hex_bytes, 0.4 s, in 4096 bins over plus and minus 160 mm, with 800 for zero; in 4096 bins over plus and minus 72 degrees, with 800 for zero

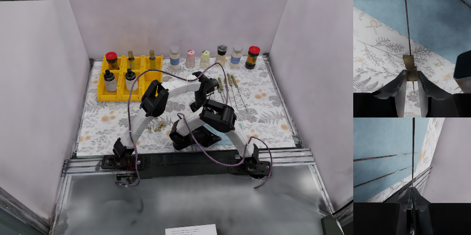R 205 1108 719, 75 43 51, 35 -90 25, 1. L 112 1095 850, 13 97 -19, -81 -1 -58, 16. Camera 1155, 0 79 61, 100 0 0

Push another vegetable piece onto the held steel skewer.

7FB8067FF800800800FFF80C7FC8018037FD809B1E
